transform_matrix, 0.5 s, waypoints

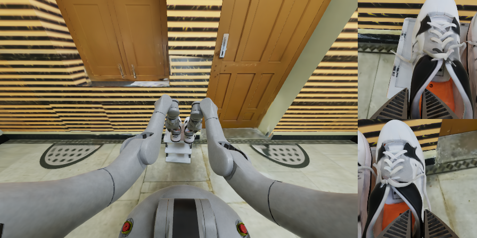R 699 -91 430, 49 -5 -87, -16 -99 -3, 19. L 707 88 431, 46 8 -88, 10 -99 -4, 21. Base. Camera 37 25 984, 84 1 -54, 1 -100 0
right matrix: 0.858 -0.162 0.488 0.699 -0.155 -0.986 -0.054 -0.091 0.490 -0.030 -0.871 0.430; gripper: 0.019
left matrix: 0.883 0.097 0.459 0.707 0.066 -0.994 0.083 0.088 0.465 -0.042 -0.884 0.431; gripper: 0.021
base: 0.000 0.000 0.000

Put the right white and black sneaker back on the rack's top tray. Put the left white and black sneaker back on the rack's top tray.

right gripper: 0.000
left gripper: 0.000
base: 0.019 0.016 0.000
